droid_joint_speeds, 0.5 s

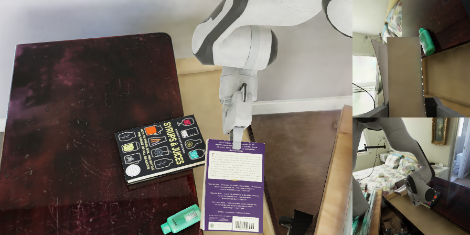R joints 4 29 -23 -134 55 96 -38, 370 7 126, -27 86 -44, 19 -40 -90, 24. Camera 292 556 978, 22 -54 -81, -93 -38 0

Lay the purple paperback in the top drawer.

[0.15, 0.01, 0.00, 0.07, -0.24, 0.10, 0.07, 1.00]
